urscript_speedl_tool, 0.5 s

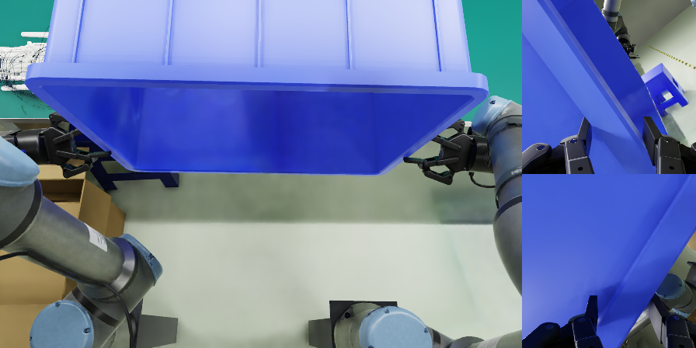R 329 763 351, -98 12 15, -4 65 -76, 47. L -317 762 360, 100 0 9, 7 64 -76, 47. Camera 1694, 2 93 36, 100 -2 0

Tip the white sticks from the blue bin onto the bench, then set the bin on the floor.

speedl(in_tool([-0.009, 0.013, 0.000, 0.01, -0.01, 0.01]), a=5) # right
rq_move(186) # right
speedl(in_tool([0.007, 0.015, -0.002, -0.01, 0.00, -0.02]), a=5) # left
rq_move(184) # left
